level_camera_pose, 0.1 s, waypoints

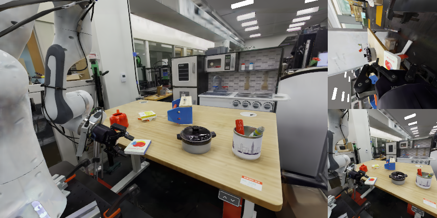R -164 313 519, 87 46 -18, -44 89 11, 89. Camera 331, -2 28 96, 100 8 0
R459578380587546482456589511089

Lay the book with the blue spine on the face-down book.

R457581380586547481454588511088
